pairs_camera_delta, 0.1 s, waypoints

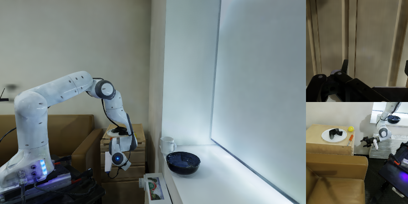R -261 466 1233, -14 36 92, -7 -93 35, 88. Camera 709, 1 -99 -13

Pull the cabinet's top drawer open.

position x=+5 y=+8 z=+15 rotation rx=+2.6 ry=+1.7 rz=+0.7
